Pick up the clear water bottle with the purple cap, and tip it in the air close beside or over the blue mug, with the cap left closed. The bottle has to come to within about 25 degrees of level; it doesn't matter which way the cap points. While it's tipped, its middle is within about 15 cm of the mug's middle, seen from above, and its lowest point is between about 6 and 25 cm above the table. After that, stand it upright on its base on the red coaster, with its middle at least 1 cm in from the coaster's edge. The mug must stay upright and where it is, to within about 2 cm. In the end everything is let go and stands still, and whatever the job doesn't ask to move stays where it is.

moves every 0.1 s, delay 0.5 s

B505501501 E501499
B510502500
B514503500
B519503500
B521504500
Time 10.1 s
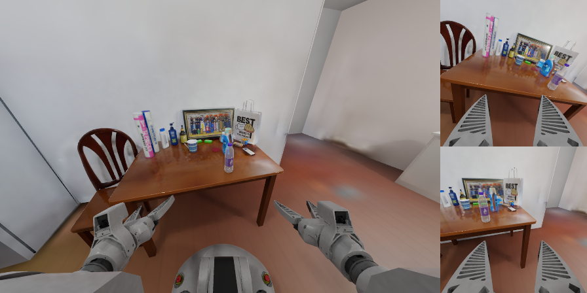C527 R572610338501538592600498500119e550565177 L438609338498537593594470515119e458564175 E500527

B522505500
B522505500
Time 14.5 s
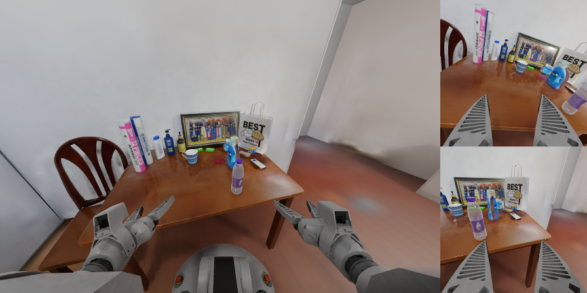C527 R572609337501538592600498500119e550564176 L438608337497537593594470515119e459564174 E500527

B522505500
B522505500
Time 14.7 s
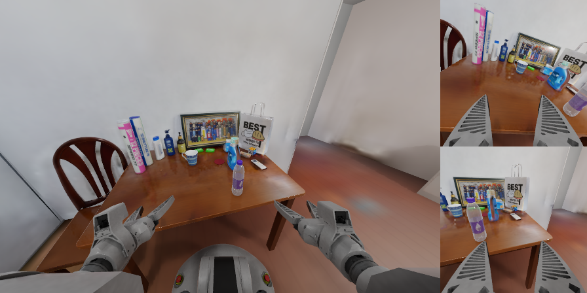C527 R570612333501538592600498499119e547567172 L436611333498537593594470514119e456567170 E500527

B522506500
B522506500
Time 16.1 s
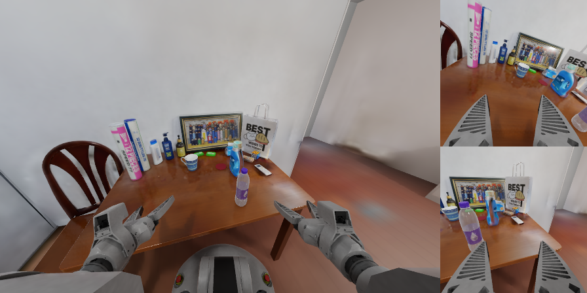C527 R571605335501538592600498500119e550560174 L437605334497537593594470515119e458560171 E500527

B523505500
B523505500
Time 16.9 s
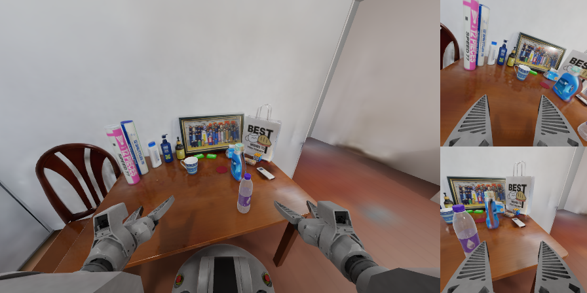C527 R575603339501538592600498499119e553558178 L442603338498537593594470514119e461558176 E500527

B505502500
hold
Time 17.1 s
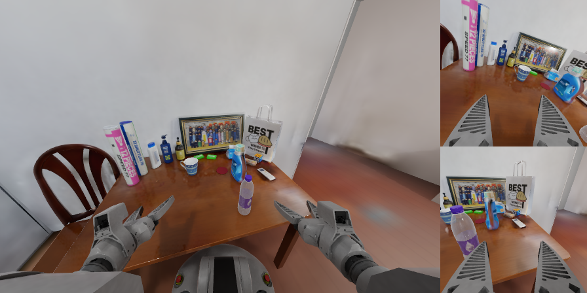C528 R572610337501538592600498500119e550565176 L438609336497537593594470515119e458564174 E500527

hold
hold
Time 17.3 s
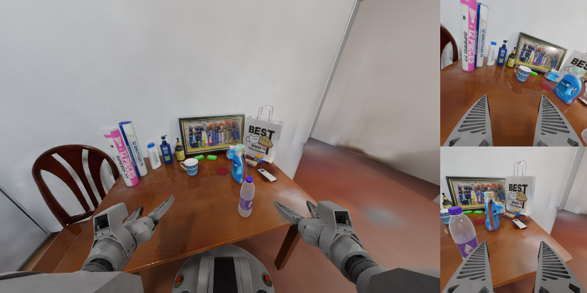C527 R575609335501538592600498499119e552564174 L441608334498537593594470514119e461564172 E500527

hold
L508500499500503501500
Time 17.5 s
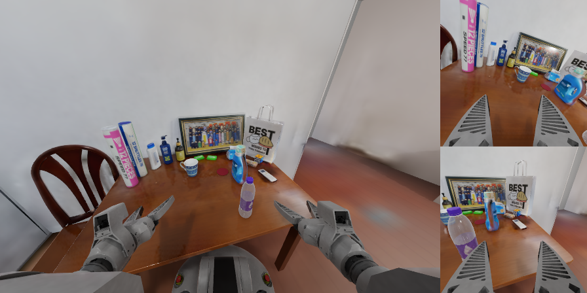C527 R571605335501538592600498500119e549560174 L437604334498537593594470515119e457560171 E500527

L517500498501506502500
L528500496502510503500e465487492
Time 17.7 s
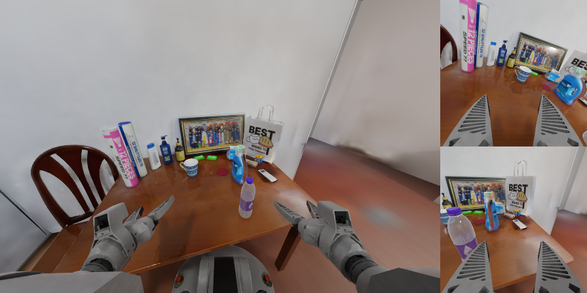C527 R571605334501538592600498500119e549560173 L437604334498537593594470515119e457560171 E500527

L535501495502512504500e456486492
L538502495502513504500
L537502495502513505500
L537501495502513505500
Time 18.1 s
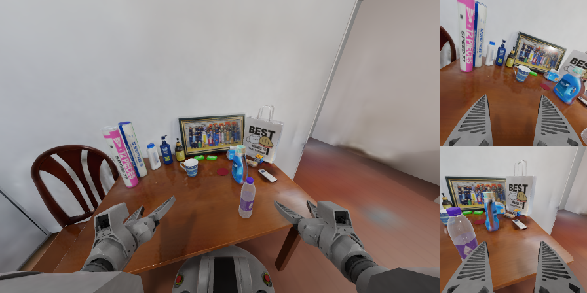C527 R571605334501538592600498500119e549560173 L439604333500537593595470512119e456559171 E500527

L539500495502513504500
L524500496501508503500
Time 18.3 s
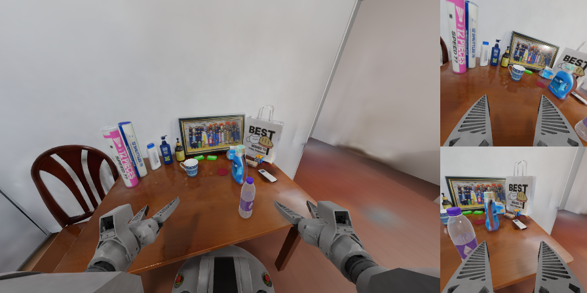C527 R571605334501538592600498500119e549560173 L445604333505536593596472505119e450557169 E500527

L524500496502508503500e481500504
L532500496502511504500e477503506
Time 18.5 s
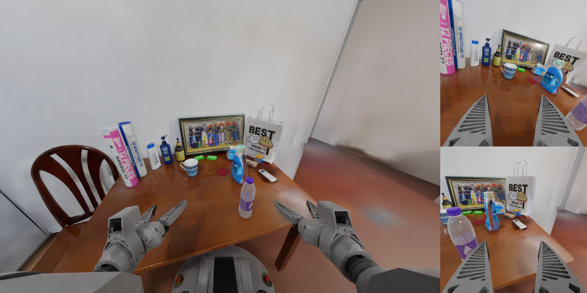C527 R571605334501538592600498500119e549560173 L452605332512535593597475497119e443555168 E500527

L538501495502513505500
L524500498502508503500
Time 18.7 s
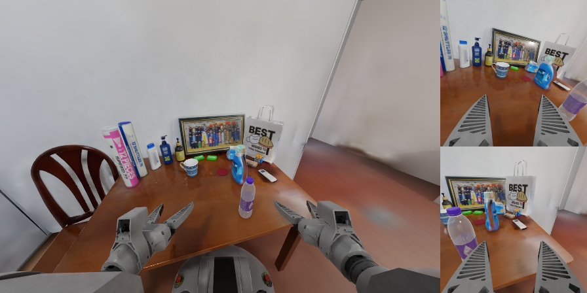C527 R571605334501538592600498500119e549560173 L462605331521534592597479486119e439555169 E500527

L524501497501509503500
L531500496502511504500
